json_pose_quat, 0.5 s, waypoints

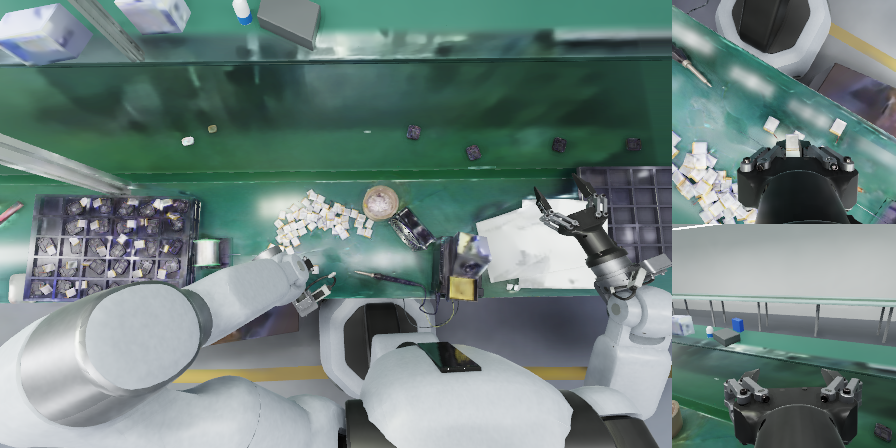R 420 -318 251, 93 27 -25, 28 -96 0, 90. L 252 272 41, 1 0 -100, -49 87 -1, 18. Camera 280 170 931, 11 -1 -99, -6 -100 0
{"right": {"position": [0.420, -0.318, 0.251], "rotation": [0.084, -0.783, -0.113, -0.605], "gripper": 0.090}, "left": {"position": [0.252, 0.272, 0.041], "rotation": [0.003, -0.251, 0.968, -0.003], "gripper": 0.018}}

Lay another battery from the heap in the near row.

{"left": {"position": [0.201, 0.282, 0.030], "rotation": [0.000, -0.008, 1.000, -0.001], "gripper": 0.005}}
